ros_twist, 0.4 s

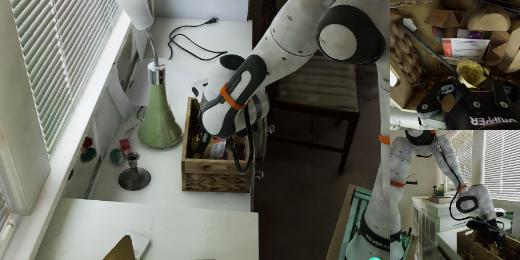R 543 -153 52, 28 -10 -95, -21 96 -16, 56. Camera 113 862 1004, 31 -71 -63, -91 -41 0

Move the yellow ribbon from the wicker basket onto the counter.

twist: {linear: {x: -0.013, y: 0.001, z: 0.039}, angular: {x: 0.03, y: -0.02, z: -0.02}}
gripper: {position: 0.050}
